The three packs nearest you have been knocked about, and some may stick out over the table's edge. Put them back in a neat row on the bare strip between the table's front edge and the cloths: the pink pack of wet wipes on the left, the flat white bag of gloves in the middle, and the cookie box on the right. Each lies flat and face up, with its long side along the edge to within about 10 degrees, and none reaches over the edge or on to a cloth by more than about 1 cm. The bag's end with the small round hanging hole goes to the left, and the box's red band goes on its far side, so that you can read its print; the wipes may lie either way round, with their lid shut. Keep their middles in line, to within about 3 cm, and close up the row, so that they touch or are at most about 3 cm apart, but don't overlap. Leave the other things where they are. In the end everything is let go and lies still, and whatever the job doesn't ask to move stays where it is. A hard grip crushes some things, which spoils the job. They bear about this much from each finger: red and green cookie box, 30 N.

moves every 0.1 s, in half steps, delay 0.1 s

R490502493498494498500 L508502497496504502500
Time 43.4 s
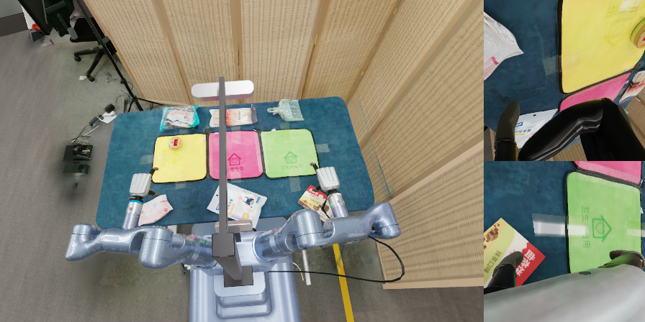C563 R580776371463585537496458591104e609700299 L398773365551576540492458590102e375699290

R481504487494488498500 L516504495492508503500
R467508478490478493500 L531506492487516509500
R458508471489472491500 L539506490483522511500
R454508467489468489500 L543506489481524513500
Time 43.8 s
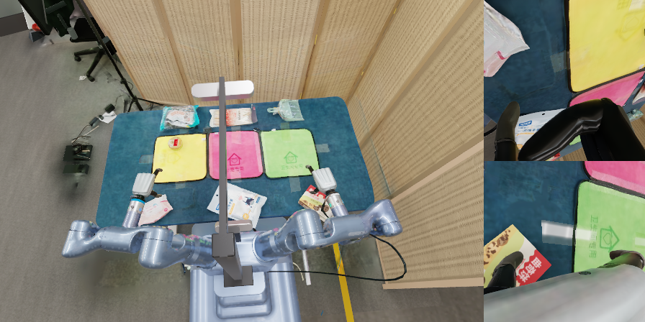C563 R575777368462588529484463591104e609697301 L402774364551581531501464593102e375695292

R454510467489468489500 L541508489483524515500
R454510469489470487500 L543508489483524513500
R454508469491470487500 L541508489483524515500
R454508467491468487500 L543508489485524517500
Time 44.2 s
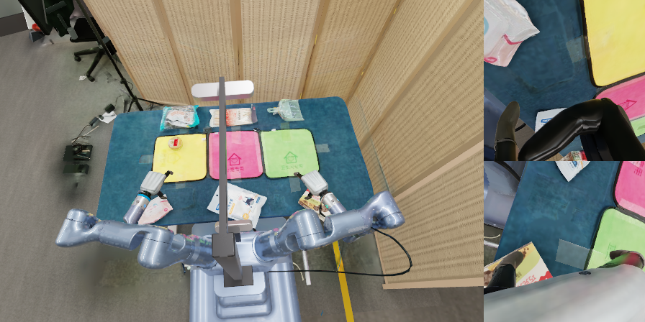C563 R566779362464592515464471589104e609692305 L410775362547587514517476595102e375688297

R456510467491468485500 L543508487487524517500
R456510469493468486500 L541508487487524517500
R454510469493468486500 L539508488487526519500
R454510467495468486500 L541508491487526519500
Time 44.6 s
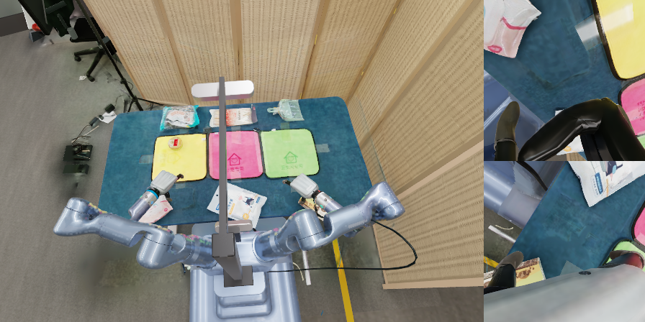C563 R555781355472596501439482577104e607687312 L420777359535594495539490592102e378680304

R454508467495468486500 L543508489489526519500
R454510467495468484500 L543508489491526519500
R452508469497466484500 L541508489491526519500
R452508467497466486500 L541506489491526519500
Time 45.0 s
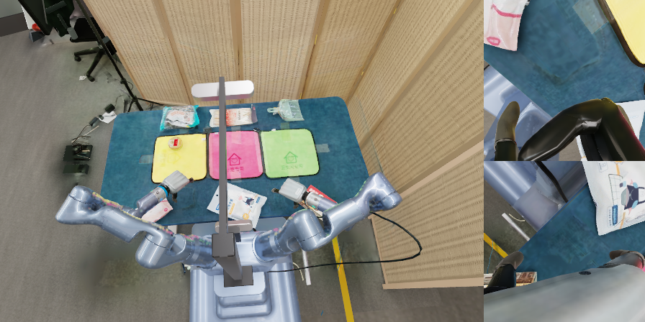C563 R545783348484598493421492561104e604683318 L429779356519597483556504583102e382674311

R454510467499466484500 L543506489493528520500
R454510467499466484500 L545506489493528520500
R452508467499468486500 L545508487493528520500
R452508469503468486500 L545508485495528520500
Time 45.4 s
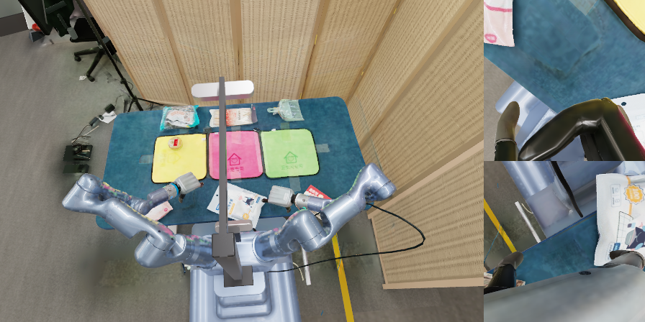C563 R536785342496599489409501542104e600680324 L436780355502597477568516571102e386671318

R450508467503466486500 L545508485497528522500
R448508467501466486500 L545508485497528522500
R448508467503466486500 L547510485497528520500
R452508467503468488500 L541510487497526518500
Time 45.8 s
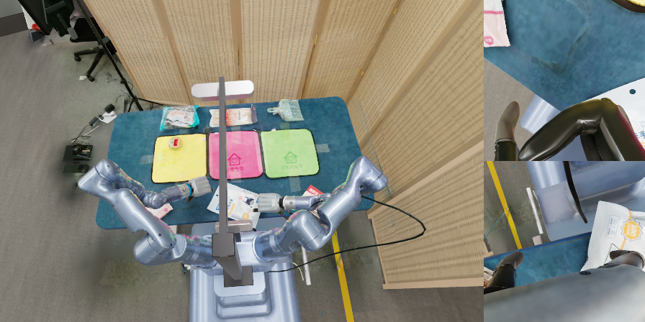C563 R525787335511599494402512516104e595680331 L446782352478595477579531553102e399668330

R458506469501474490500 L535506488499522516500
R466506476503480492500 L527504492499518514500
R479502485500490496500 L516502495500510506500
R485502487498494498500 L510510499499508508500
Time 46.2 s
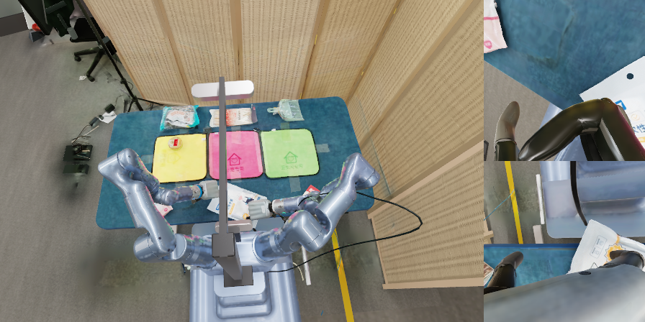C563 R518789330519598499402519500104e592683335 L452784350466592481582539541102e412666337

R487502491502492498500 L508516499497506510500
R487500489500492498500 L512516499497506510500
R489500491498492498500 L508514499497506510500
R492502493 L504508498500504506500
